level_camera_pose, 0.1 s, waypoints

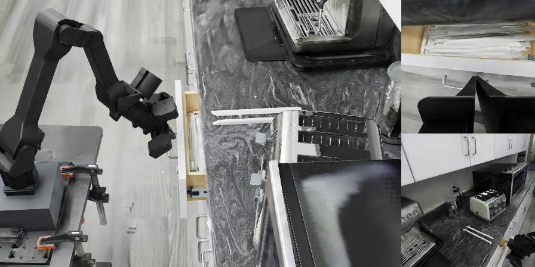R -78 928 1001, 57 78 24, 20 15 -97, 0. Camera 864, 0 68 74, 100 0 0
R480732500557578524520515403000

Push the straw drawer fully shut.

R483732500556579525520516403001
